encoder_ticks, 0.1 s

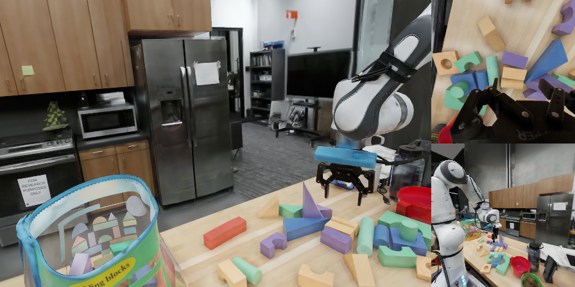R joints -12 -10 8 -157 6 147 62, 389 -27 135, -2 4 -100, 95 31 0, 84. Camera 32 635 531, 80 -53 -28, -57 -82 -7
1909,1940,2137,264,2118,3722,2756,84

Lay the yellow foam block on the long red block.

1892,2001,2153,265,2065,3781,2857,84
